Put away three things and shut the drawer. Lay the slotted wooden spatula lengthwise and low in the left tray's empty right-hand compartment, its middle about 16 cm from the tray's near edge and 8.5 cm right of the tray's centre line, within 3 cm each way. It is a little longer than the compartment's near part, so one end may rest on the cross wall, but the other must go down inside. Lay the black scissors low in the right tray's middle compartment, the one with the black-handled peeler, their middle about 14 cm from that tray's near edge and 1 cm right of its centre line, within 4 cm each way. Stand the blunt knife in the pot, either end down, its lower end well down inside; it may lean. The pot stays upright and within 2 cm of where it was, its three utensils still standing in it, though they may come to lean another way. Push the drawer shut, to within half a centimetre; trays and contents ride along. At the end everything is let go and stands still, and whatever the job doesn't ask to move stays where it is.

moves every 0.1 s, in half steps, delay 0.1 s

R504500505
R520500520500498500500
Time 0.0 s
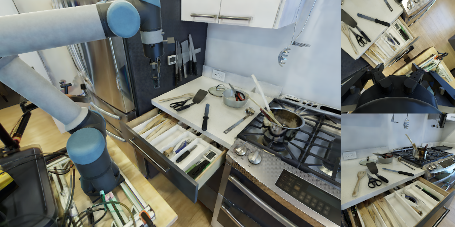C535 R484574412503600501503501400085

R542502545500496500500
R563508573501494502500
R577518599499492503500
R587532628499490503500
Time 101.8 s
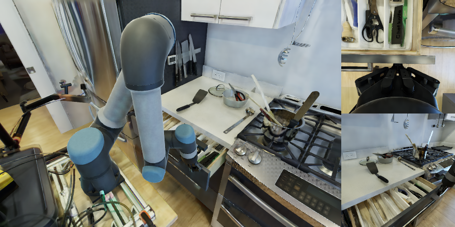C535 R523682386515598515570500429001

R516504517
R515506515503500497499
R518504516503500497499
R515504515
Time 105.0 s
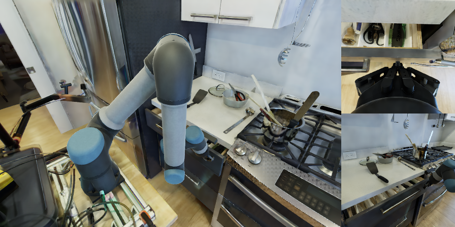C535 R544686407531590531570500429001

R515506515505500496499
R518506516505500496499
R518506516505500496499
R515504515505500496499
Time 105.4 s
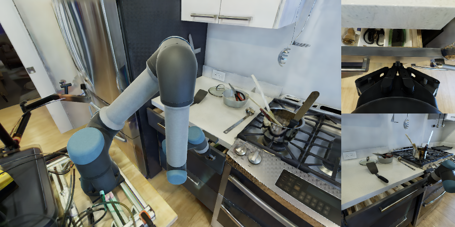C535 R547687410534588533570500429001

R515504515505500496499
R516504517505500496499
R517506519507500495499
R516504517505500496499
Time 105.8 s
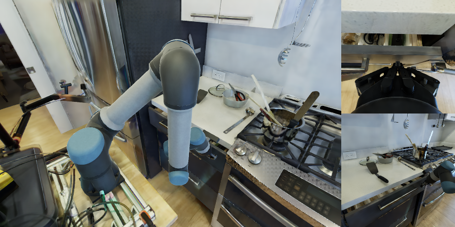C535 R550688412536586536570500429001

R515506515507500495499
R516504517504500494499
R516506517506500493499
R516504517505500496499
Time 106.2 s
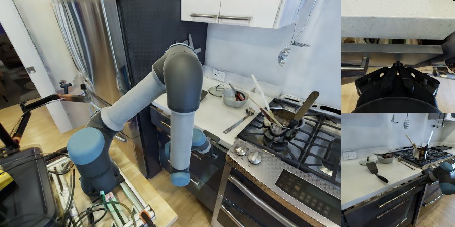C535 R552688415540583538570499429001

R510504509
R510504509504500498499
R510504509
R511506510503500497499
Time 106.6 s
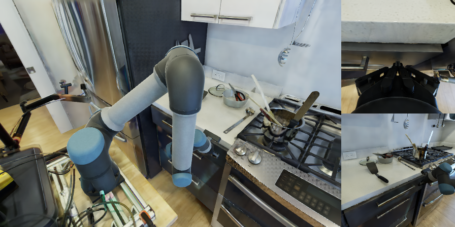C535 R554689417541582540570500429001

R511504510503500497499
R509504509
R509502509503500497499
R507504506
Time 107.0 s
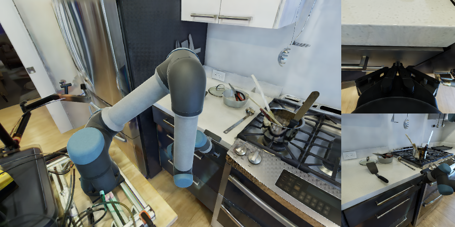C535 R556689418542581541570500429001

R507504506503500497499
R507504506
R506502508
R505502507502500499499
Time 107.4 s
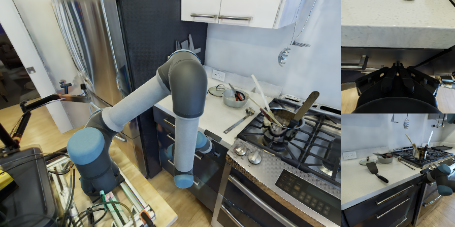C535 R557689419544580542570499429001

R505504507
R504504505504500498499
R504504505
R504502505
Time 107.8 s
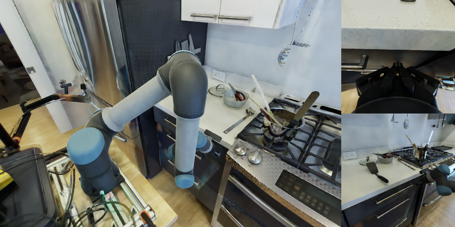C535 R558690420544578543570500429001

R506502504
R506504504502500499499
R504504505
R504504505503500497499
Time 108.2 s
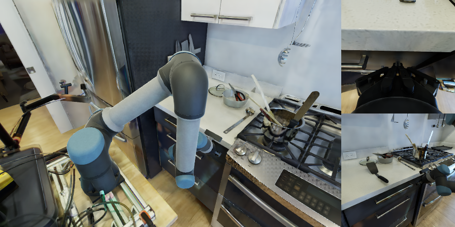C535 R558690421545578544570500429001

R506502504
R506502504
R503502503
hold
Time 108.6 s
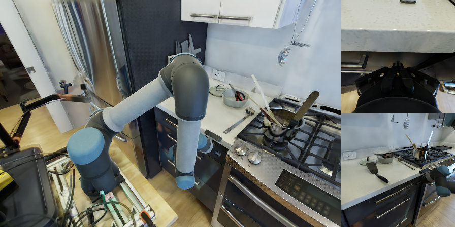C535 R559690422546577545570500429001

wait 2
R503502501
R503502503
R503502503502500499499
R502502504
R502502504
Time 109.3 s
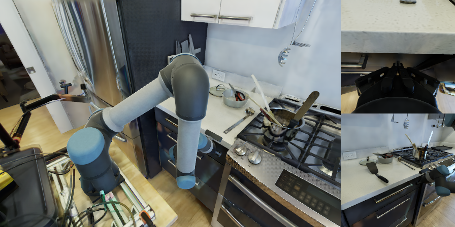C535 R560690422546577545570500429001

R503502503
R503502503
R503502501502500499499
hold
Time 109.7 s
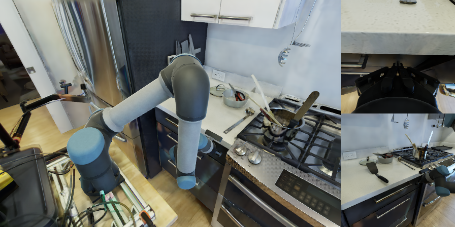C535 R560690422546576545570500429001

hold
hold
hold
hold
R478480479500500500540
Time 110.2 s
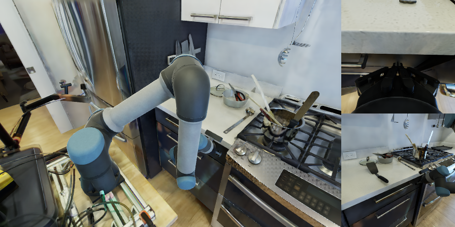C535 R560690422546576546570500429001

R457460458500500500540
R443438445497500503540
R449430448493502505540
R456420456486502513540
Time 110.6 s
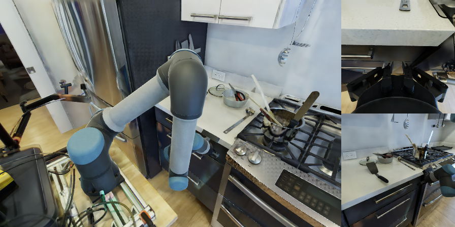C535 R552682415545578544570501429042

R461414461481502517540
R466408463478500520530
R465408465478500520518
R477440477486500513505
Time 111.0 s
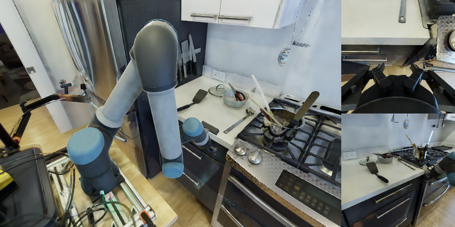C535 R545667408535587534569500428085

R490472491493500505500
hold
hold
hold
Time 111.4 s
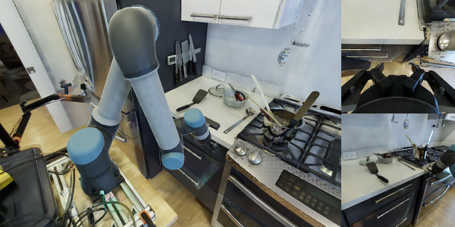C535 R544663406533589531569500428085

hold
hold
hold
hold
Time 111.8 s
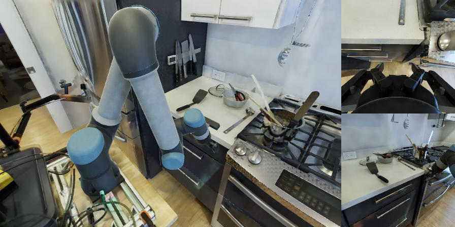C535 R544663406533589531569500428085

hold
hold
hold
hold
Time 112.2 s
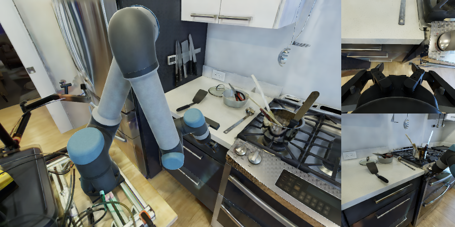C535 R544663406533589531569500428085

hold
hold
hold
hold
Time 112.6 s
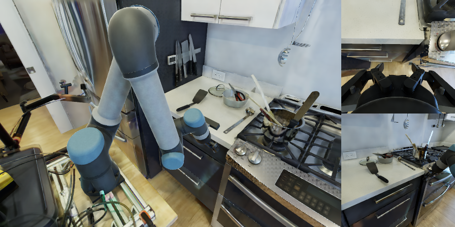C535 R544663406533589531569500428085

done
